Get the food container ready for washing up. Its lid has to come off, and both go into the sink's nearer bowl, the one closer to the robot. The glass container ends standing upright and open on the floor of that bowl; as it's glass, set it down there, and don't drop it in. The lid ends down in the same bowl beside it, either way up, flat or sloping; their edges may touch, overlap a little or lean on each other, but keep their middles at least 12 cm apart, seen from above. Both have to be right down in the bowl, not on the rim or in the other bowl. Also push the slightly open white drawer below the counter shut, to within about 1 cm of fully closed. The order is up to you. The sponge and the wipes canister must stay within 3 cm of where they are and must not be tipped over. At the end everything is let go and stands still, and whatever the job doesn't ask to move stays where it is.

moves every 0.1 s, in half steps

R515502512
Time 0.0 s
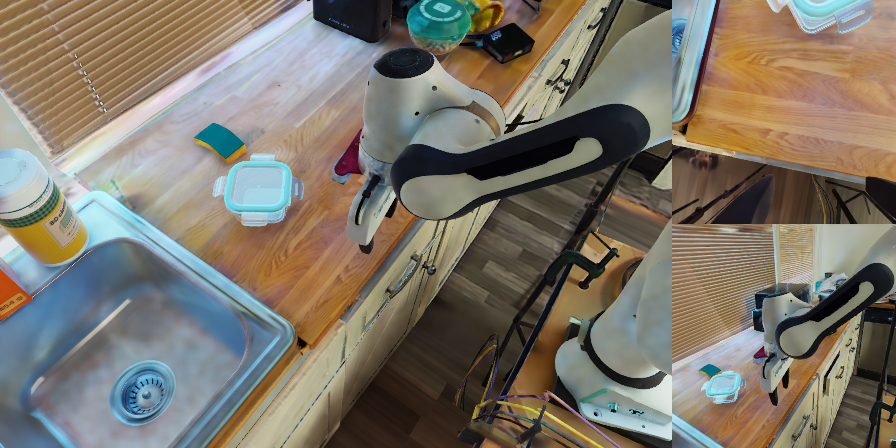C555 R518673367499600495547505588085e615557322

R527504524501502503500
R570512557501504509483
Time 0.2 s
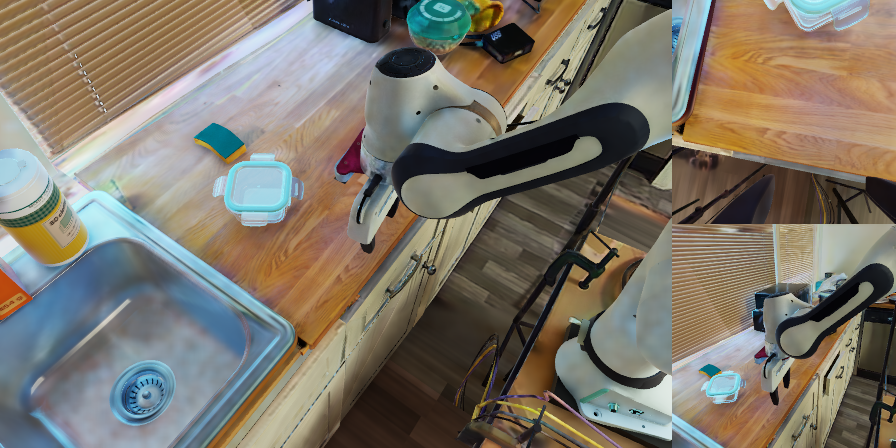C555 R519674369498600494548506588081e616557323

R607516589503506514483
R642516614503508519478
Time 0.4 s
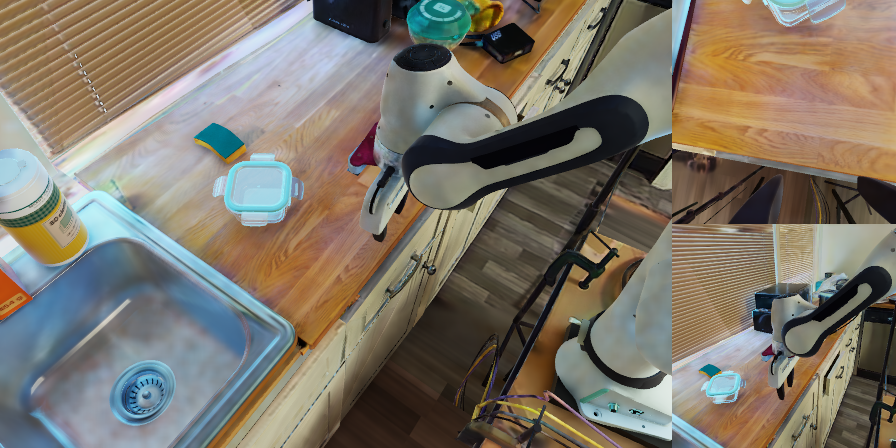C555 R526677376496600494549507587066e617557323

R663512622505510521486
R668506619506510522479
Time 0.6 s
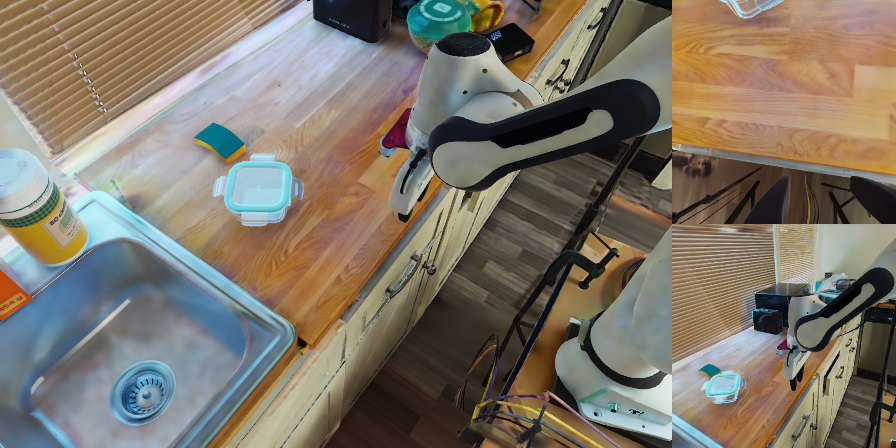C555 R538679387492600495552509585053e621557322

R664506614508508523485
R659506609508508523479
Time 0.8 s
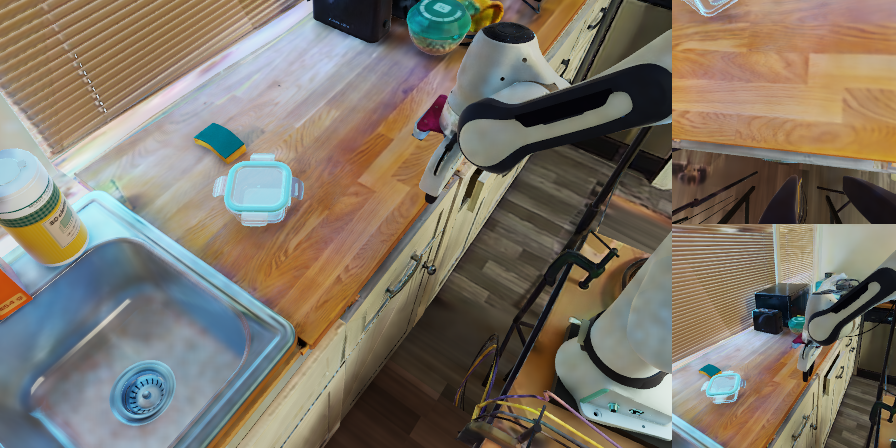C555 R550680396487599496554511583039e625558322

R656508611508508523485
R654510612506508522479
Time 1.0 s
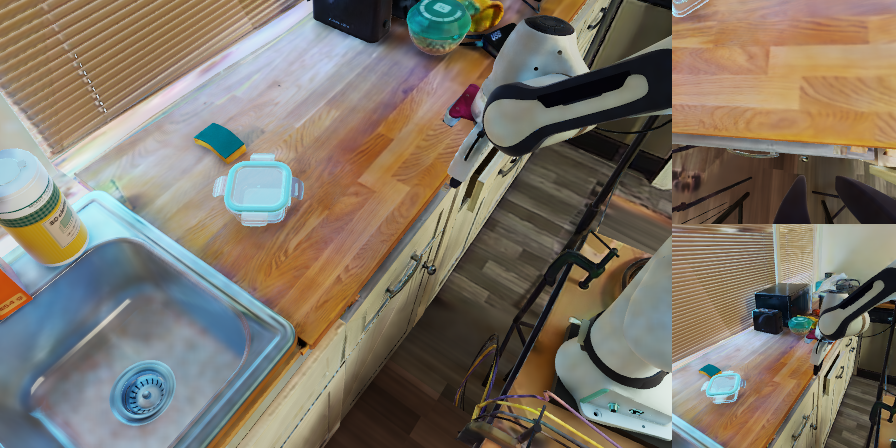C555 R562682405482598498556512582025e628558322

R651512615506508522486
R636512609505508521486
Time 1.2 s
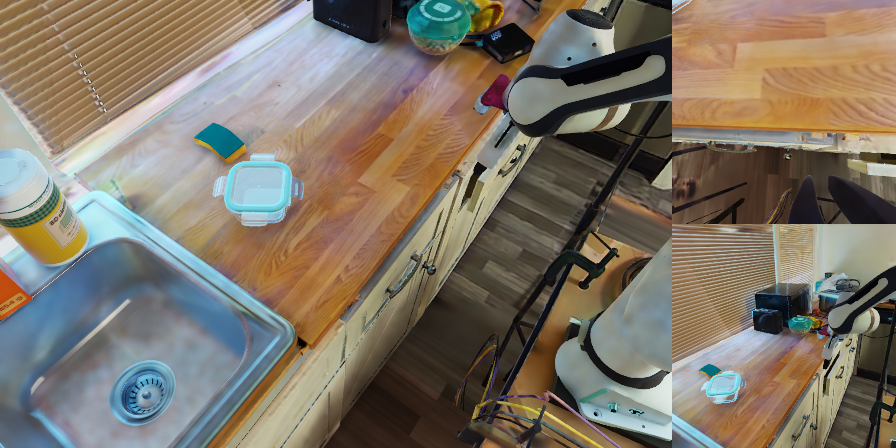C555 R574683413476597500557514581013e631558323

R624516606505508519491
R590512589504506512490
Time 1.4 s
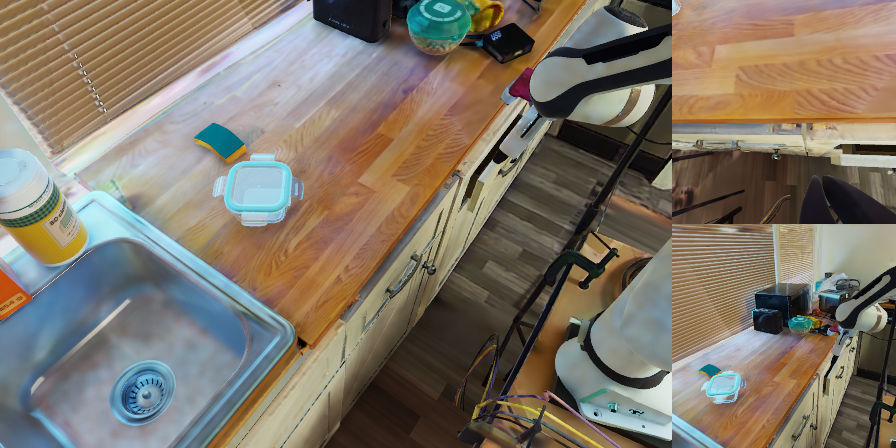C555 R584684420471596501559517579003e632559325

R562512572504504506500
R525506546
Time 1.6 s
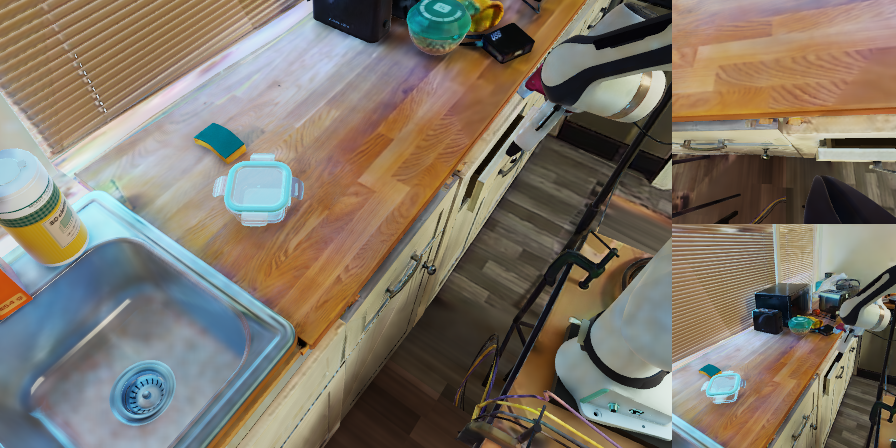C555 R590685424469595503560517578000e631559328

R502504529
R491500518
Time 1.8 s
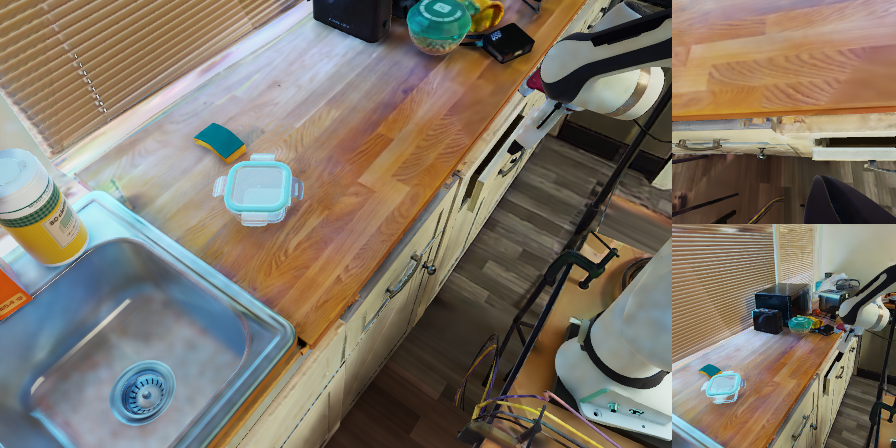C555 R591685426470595502560517578000e630558329

R490498513
R493496512
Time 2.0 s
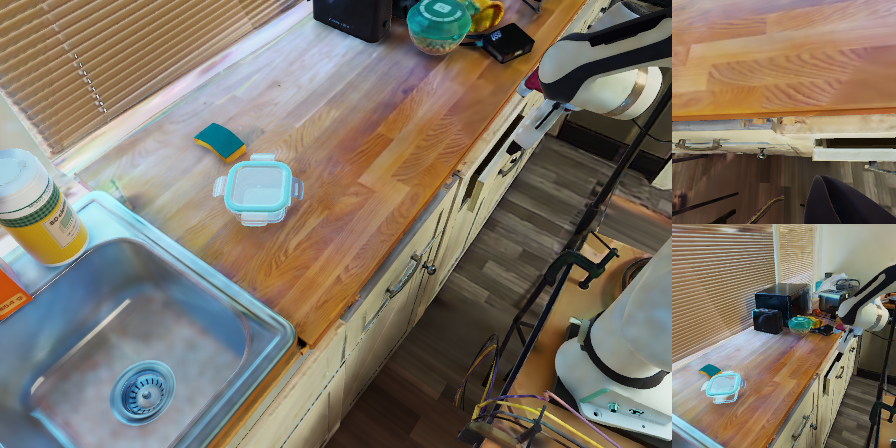C555 R591686426470595502560517578000e630558330

R493496512
R496496511
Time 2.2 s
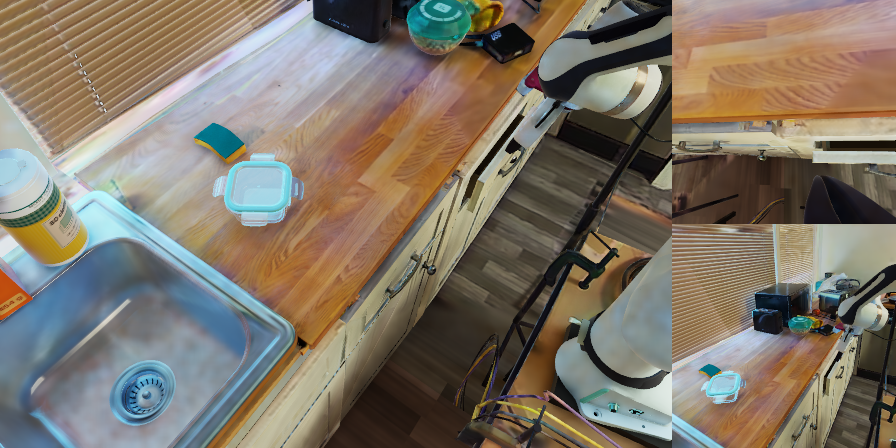C555 R590685427469595503559517579000e629558330

R497500507
R499502504
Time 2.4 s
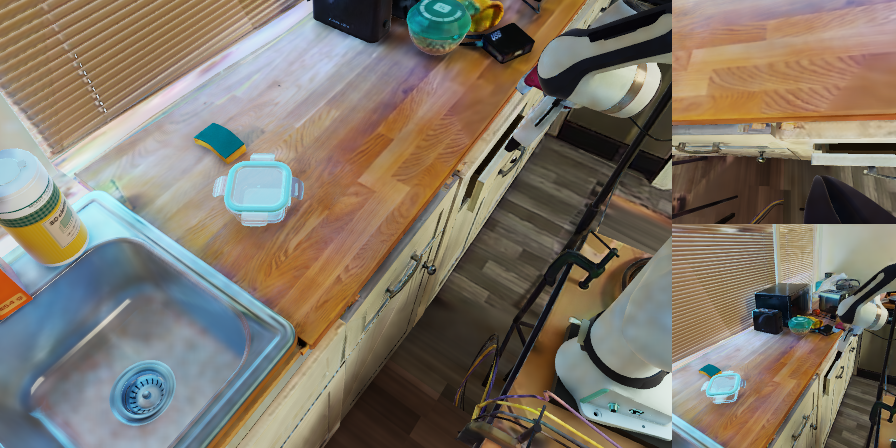C555 R590685427469595503559517579000e629558330

hold
hold
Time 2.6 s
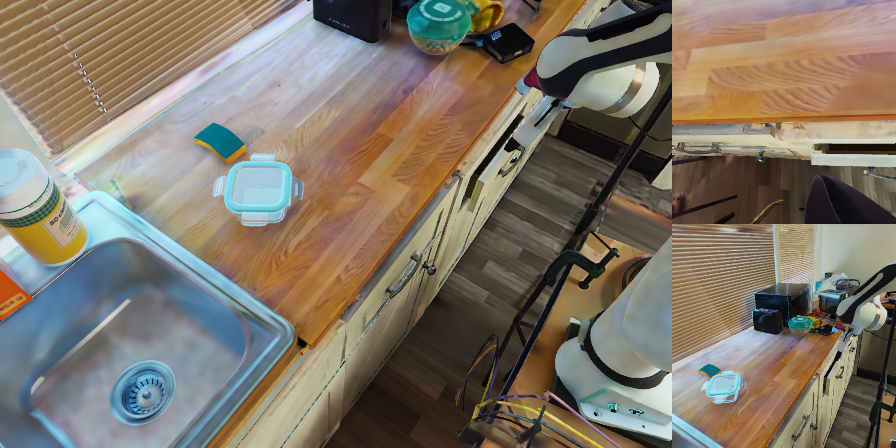C555 R590685427469595503559517579000e629558330

hold
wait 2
R509516506499500504500
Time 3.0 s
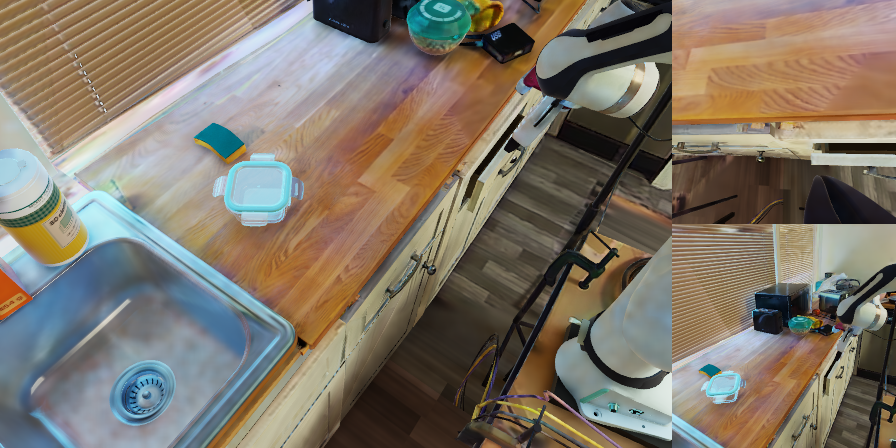C555 R590685427469595503559517579000e629558331

R517532511500500506500
R540576524500500511500
